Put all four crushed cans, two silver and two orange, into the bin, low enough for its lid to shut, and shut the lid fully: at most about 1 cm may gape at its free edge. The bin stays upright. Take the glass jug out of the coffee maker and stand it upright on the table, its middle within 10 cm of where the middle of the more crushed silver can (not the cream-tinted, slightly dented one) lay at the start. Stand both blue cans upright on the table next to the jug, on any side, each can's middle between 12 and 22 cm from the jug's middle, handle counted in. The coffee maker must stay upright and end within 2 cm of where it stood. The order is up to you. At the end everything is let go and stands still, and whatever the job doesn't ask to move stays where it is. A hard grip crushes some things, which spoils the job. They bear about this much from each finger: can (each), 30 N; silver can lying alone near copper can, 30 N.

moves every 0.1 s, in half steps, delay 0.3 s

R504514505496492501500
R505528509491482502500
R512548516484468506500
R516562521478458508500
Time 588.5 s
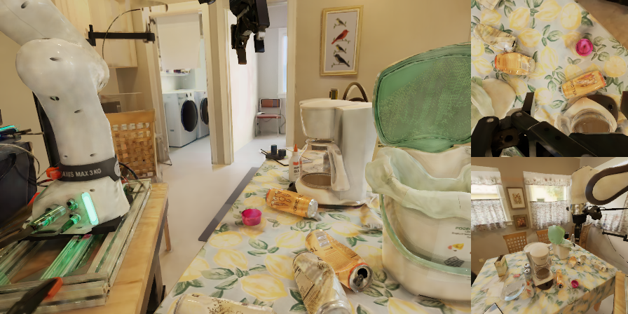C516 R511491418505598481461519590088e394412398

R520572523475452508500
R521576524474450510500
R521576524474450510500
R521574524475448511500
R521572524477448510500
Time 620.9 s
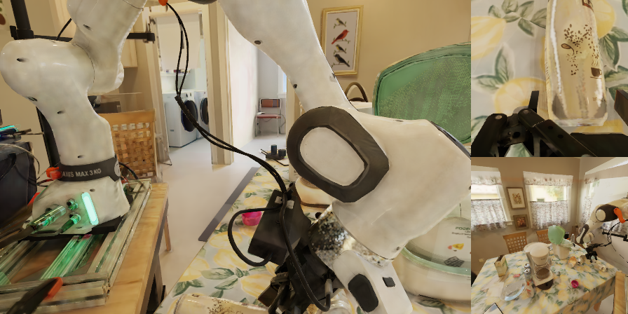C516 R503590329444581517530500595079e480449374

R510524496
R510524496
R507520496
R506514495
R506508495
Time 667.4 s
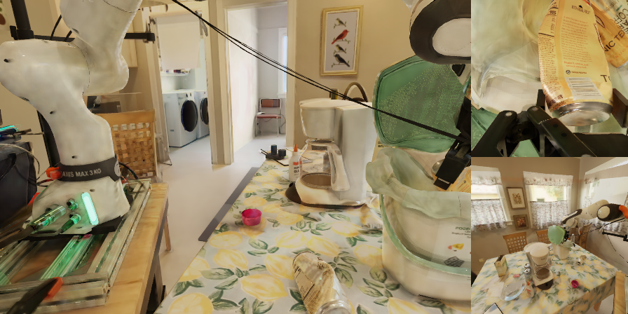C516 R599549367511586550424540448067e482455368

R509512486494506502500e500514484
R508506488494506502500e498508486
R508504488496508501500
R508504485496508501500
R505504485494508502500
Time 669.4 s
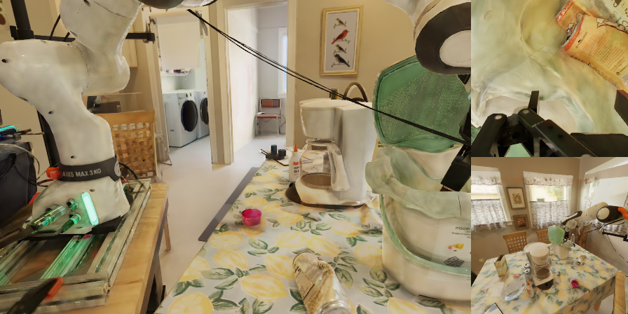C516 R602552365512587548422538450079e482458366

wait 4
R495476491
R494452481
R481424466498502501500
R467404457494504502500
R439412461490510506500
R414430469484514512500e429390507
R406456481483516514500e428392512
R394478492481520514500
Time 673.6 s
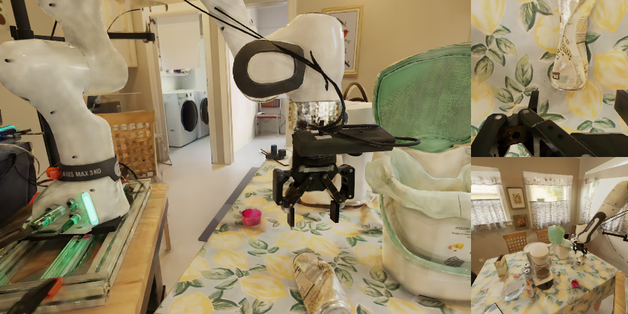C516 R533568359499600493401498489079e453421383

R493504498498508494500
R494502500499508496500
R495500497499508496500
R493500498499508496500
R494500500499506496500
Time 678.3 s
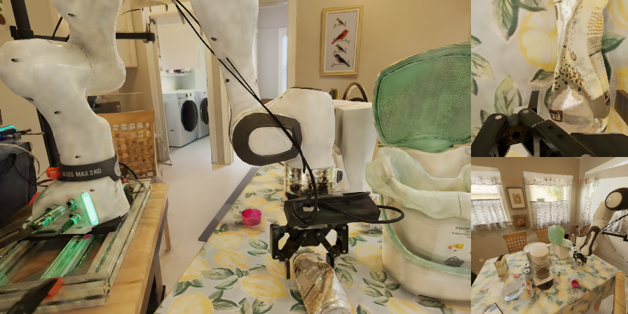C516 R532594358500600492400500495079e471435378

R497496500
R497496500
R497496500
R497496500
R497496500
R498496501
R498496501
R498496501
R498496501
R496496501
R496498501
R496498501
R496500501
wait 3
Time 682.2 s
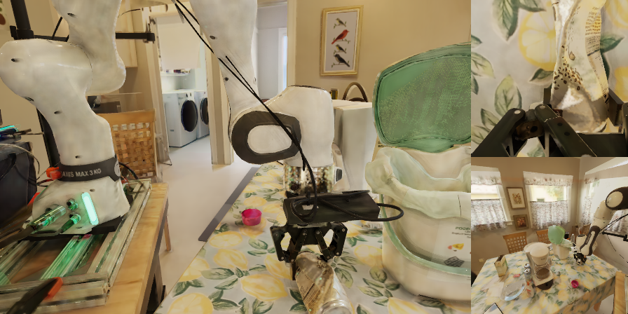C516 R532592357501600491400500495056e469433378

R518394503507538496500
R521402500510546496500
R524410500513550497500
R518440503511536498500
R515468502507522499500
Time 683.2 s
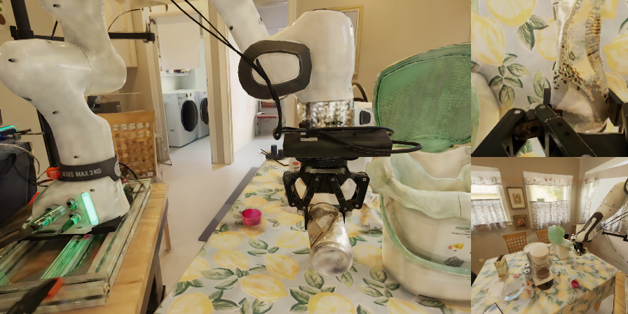C516 R538567356502600495403503526056e455421383

R508504501
R507504499
R504506499
R504506499
R503506500
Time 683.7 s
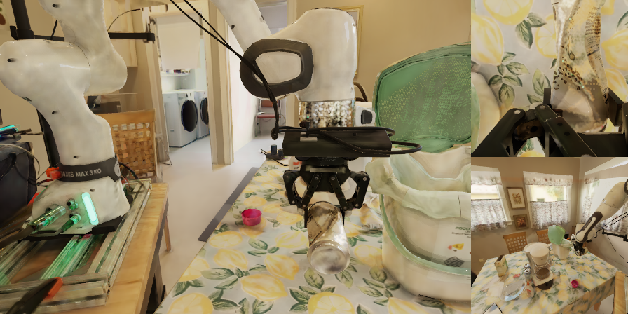C516 R538566357501600496404502528056e455422383

hold
hold
hold
hold
hold
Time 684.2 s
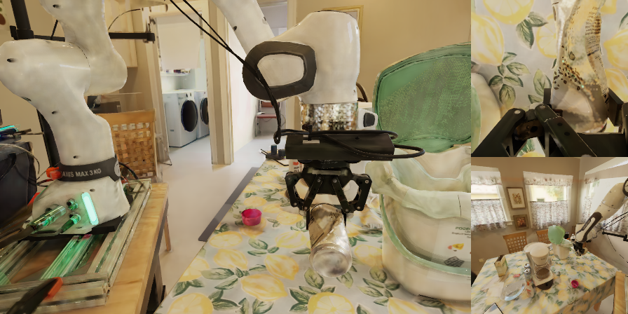C516 R539567357501600497404501528056e456422382

R509472498505514496500
R520446496509530495500
R529424493510542494500
R530408492512548495500
R530404495513550497500
R530406498514552495500
R533412498514552495500
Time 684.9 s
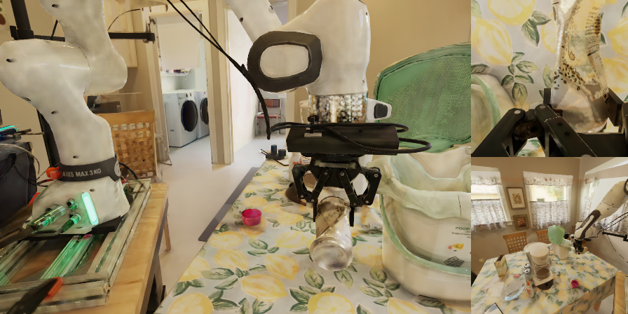C516 R543560356503600502410502544056e454421382

R536416498516552497500
R541422498516554497500
R546424497517554498500
R551430498519554497500
R556432497519552497500
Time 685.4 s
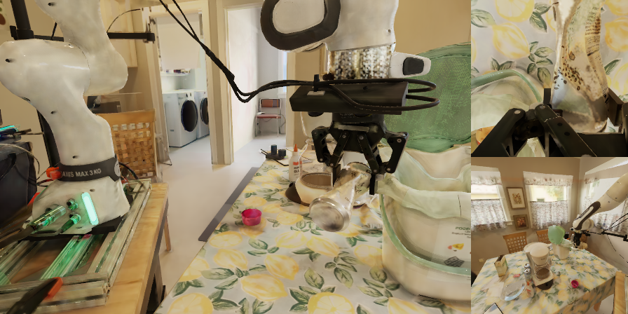C516 R551545356509599511429499570056e451419384

R560438495519552497500
R564444494517552498500
R570452495518552500500
R576458492520552498500
R571468493518546500500
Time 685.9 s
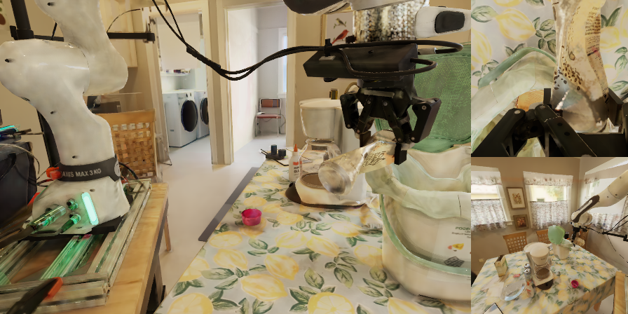C516 R562531356517597518455491589056e451419383

R563478493514540501500
R550484493511532501500
R541488496510526502500
R531492496507520502500
R527494498505516503500
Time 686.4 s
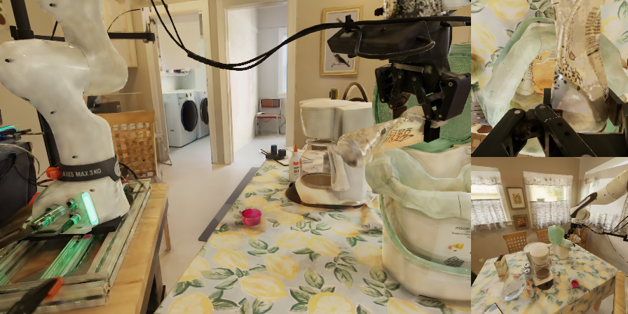C516 R574524355525594523479482596056e454421382

R523496499504514502500
R523496499504514502500
R523496499504514502500
R521496497504514502500
R519498497504510502500
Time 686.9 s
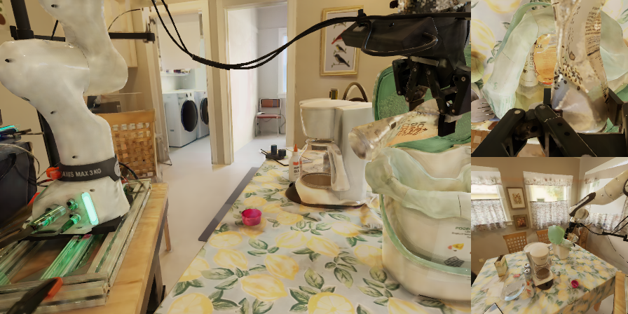C516 R579522355527593524488479597056e456422381

R513500497503508503500
R507502496501506502500
R505502496
R503504497
R503504497
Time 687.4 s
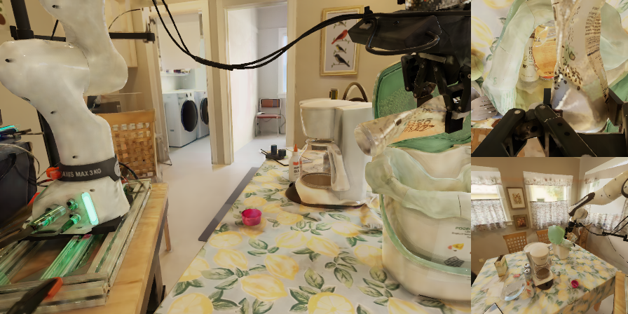C516 R581521355528593525492477597056e457423381

R503504497
R503502497
hold
hold
hold
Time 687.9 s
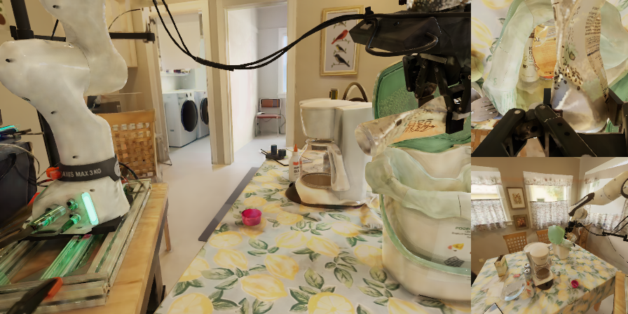C516 R582521355528593525494476597056e457423381

hold
hold
R523500499503494495500
R548498500507490486500
R576500505510484478500
R593502509509478471500
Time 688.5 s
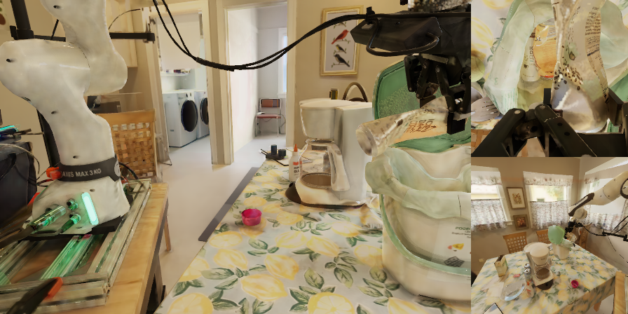C516 R582521355528593524494476597056e459425380

R587506506508480472500
R586522510505480466500
R584534517504480462500
R562530513502484469500
R543548513502488475500
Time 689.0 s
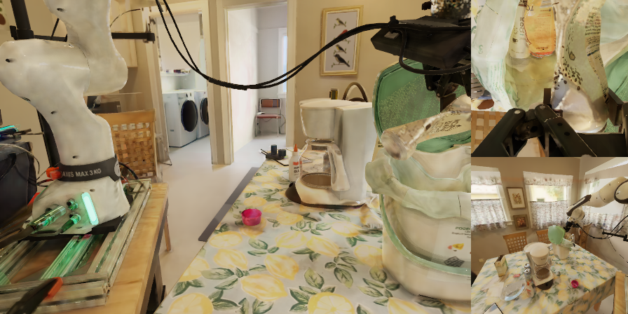C516 R595521357538587532482472595056e464429377

R530558513501488477500
R523558511500490479500
R514562509500492484500
R505556506498494489500
R501548504498496491500
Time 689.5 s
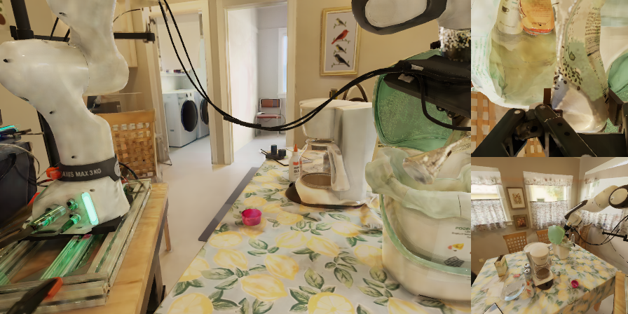C516 R604531361547580538472473592056e470435374

R500538503498496491500
R498528501498496491500
R497522500496496493500
R497518500496498493500
R497516500498498494500
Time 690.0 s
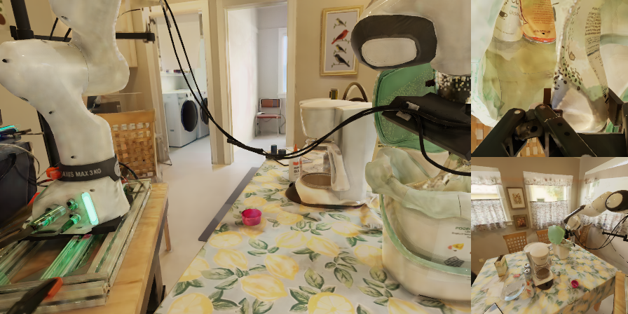C516 R605541363548578539470473591056e473440372

R497516503498498494500
R497516500498498494500
R497514500498498494500
R497508500498498494500
R499502498496498493500
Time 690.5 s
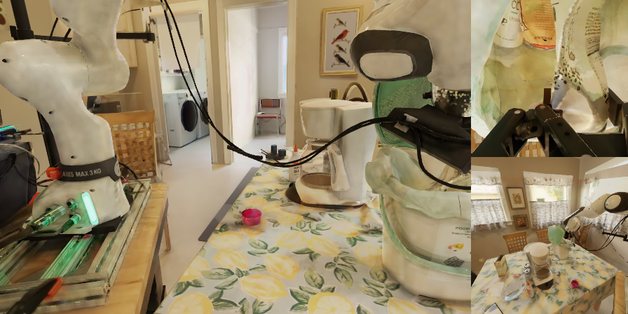C516 R605545364549578539470473591056e474441371

R499498498496498493500
R497498497496498493500
R497498497498496494500
R496498498498496494500
R495498497
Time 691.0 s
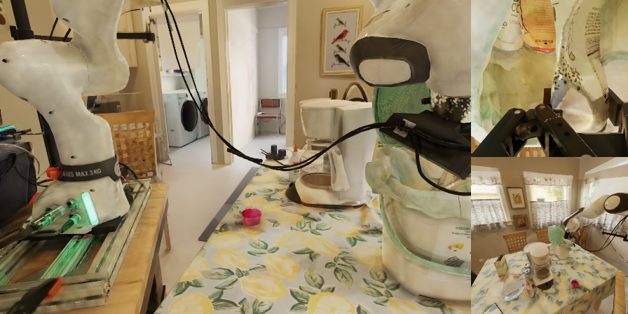C516 R605547364549578539470473592056e475442371

R493500498
R494500500
R496498501
R497498503
R498496501
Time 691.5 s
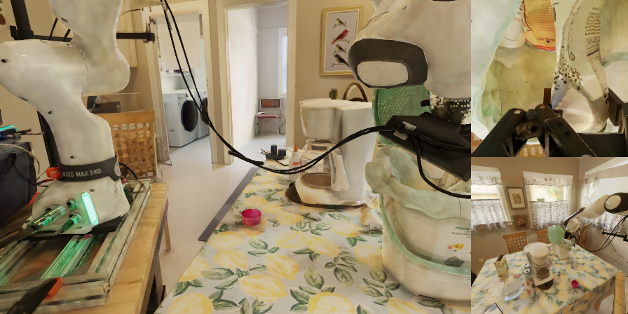C516 R605547363550577539468475591056e474442370

R498496501
R497496500
R497496500
R497496500
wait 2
R497498500500502500513
R497500500500502500513
R499500498500500500511
R500502500
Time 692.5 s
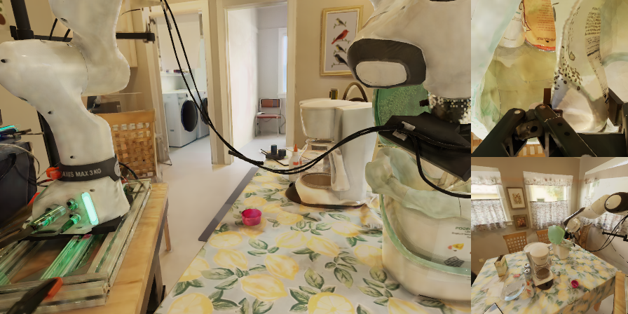C516 R605546363550577539467475591057e474442370

hold
hold
hold
hold
hold
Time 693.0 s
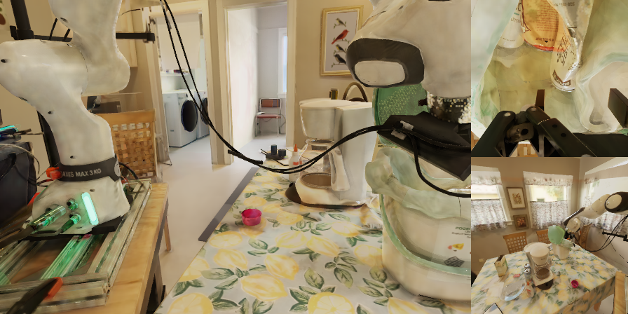C516 R605546364551577539468475591069e473441370

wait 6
R489480491
R480458483
R457428472
R434404467
R415408473
R410426483
R414448493
R426466501
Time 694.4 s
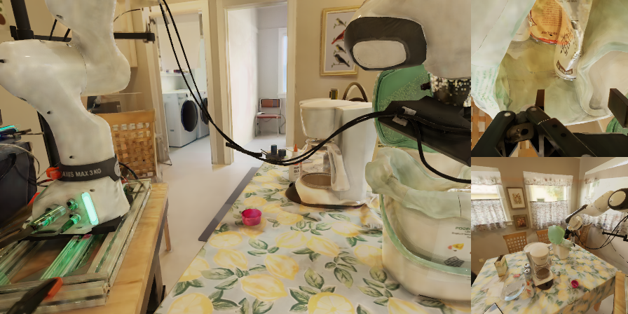C516 R600536358552577538468476592069e468436370

R443478505
R454484505
R460486506
R464486505
R466484503
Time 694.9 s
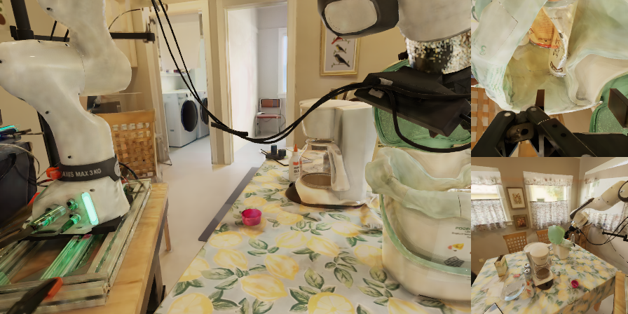C516 R589529355551577538468476592069e460428373

R469482504
R470482502
R471482504
R477484504
R481488506
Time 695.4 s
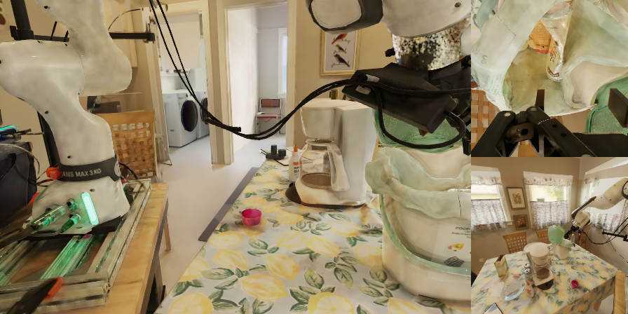C516 R585528355551577538468476592069e457425374

R487490506
R490492506
R491492505
R491490505
R493490504
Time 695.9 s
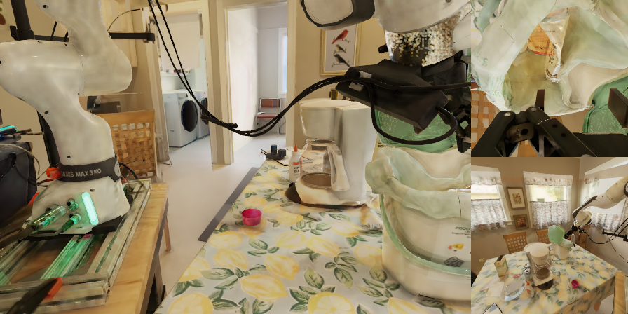C516 R583527354551577538468476592069e455424375

R494492502
R497496503
hold
hold
hold
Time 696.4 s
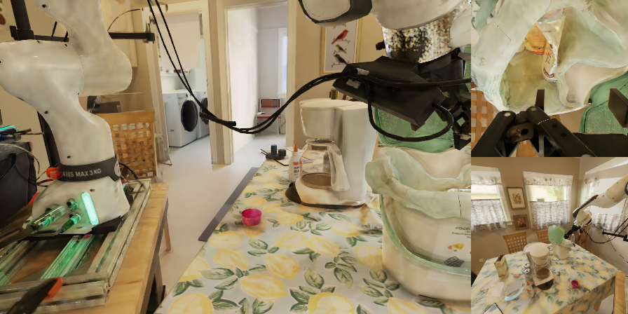C516 R582526355551577539467475591069e454423375

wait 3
R481488506494504502500
R459476514490506506500
R429456528482510510500
R404438539475514514500
R397426558469518516500
R396418575469520516500
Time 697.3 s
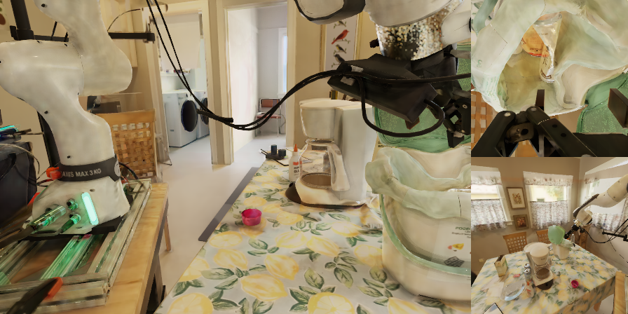C516 R579524357550578538468477592069e449420379

R413418592469522514500
R432420602468524509500
R460432597473524505500
R480442589476522500500
R495450576479522497500
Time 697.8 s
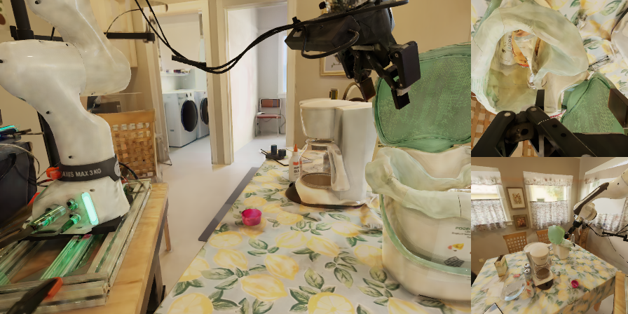C516 R564510371544587520477489597069e433412394

R517458568480520496500
R532462567483520496500
R543466564483518496500
R564474555486518496500
R583478549489516494500
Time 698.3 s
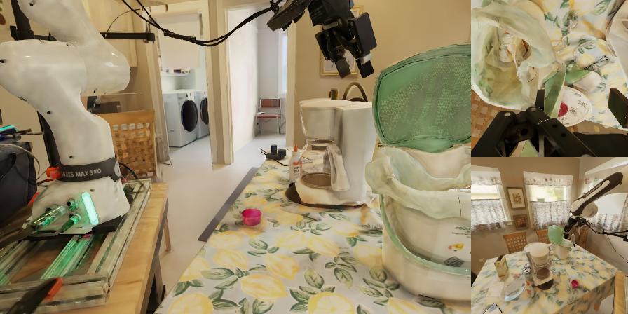C516 R562501389544590505486502599069e423410405

R594484543492514494500
R611498536498510494500
R621508529500508494500
R622512526505508493500
R616514510505506493500
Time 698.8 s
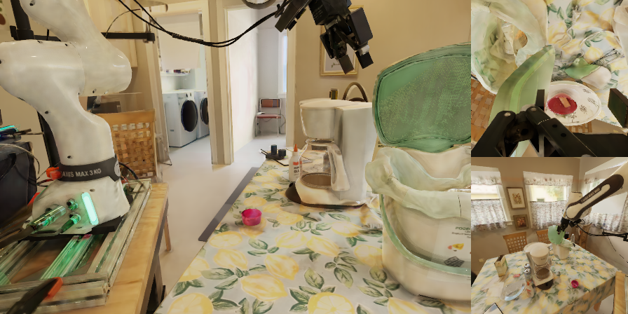C516 R570499399544589491494513599069e428411405

R609512497506506495500
R583504483506504495500
R563498474506504495500
R542494472505504496500
R530490474
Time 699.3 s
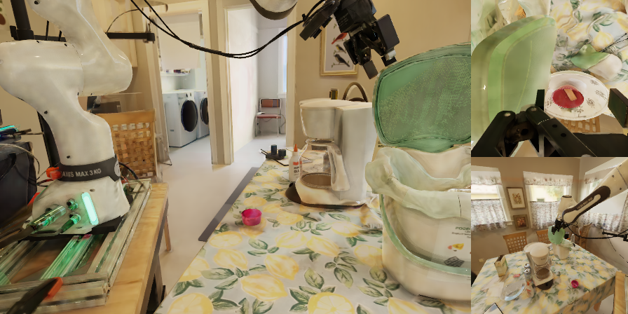C516 R584502399546588489496514599069e441414395

R524490473
R520492472
R519494467
R519496464
R518498463503498495500
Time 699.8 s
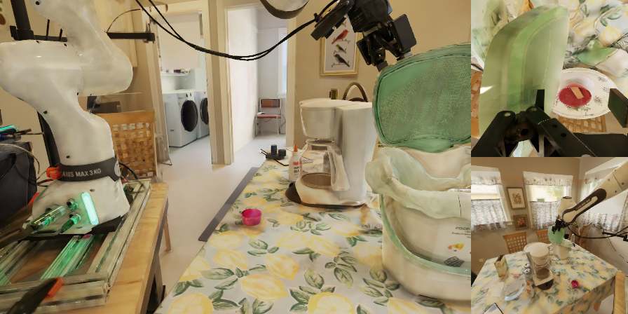C516 R587503392546588489499513599069e444415392

R518502463503496495500
R518506463503496495500
R517512461503496495500
R509506468503498495500
R503498473503498495500
